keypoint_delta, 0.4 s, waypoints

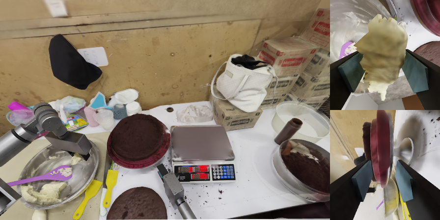R -24 697 324, -49 9 87, 5 100 -7, 36. L -382 631 363, 5 100 0, 97 -4 -25, 53. Base. Camera 837, -1 70 72, 100 1 0

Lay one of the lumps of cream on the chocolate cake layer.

R500500500500504500499495500 L538445514496501505505501504
